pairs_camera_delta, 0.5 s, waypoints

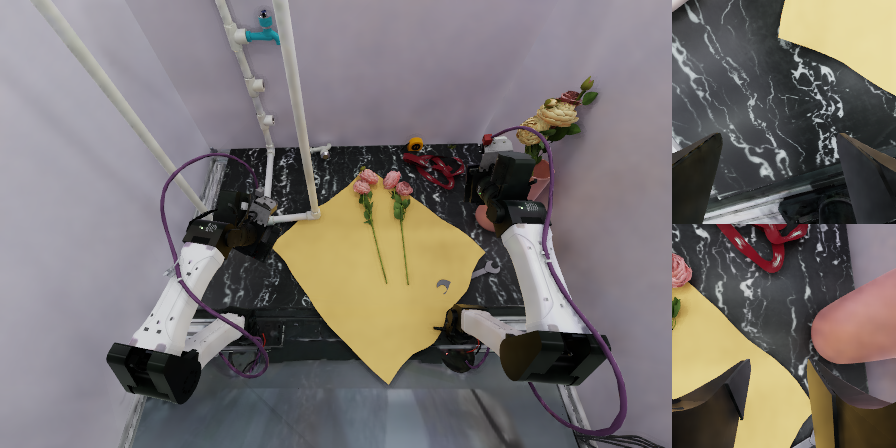R 392 -101 734, 19 -47 86, 97 -4 -24, 43. L -237 62 774, 9 3 100, 89 44 -10, 86. Camera 852, -2 -51 -86

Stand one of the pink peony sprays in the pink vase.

R: position x=-49 y=+7 z=+32 rotation rx=-13.2 ry=-1.4 rz=+4.0 grip=+1 | L: position x=+0 y=+0 z=+0
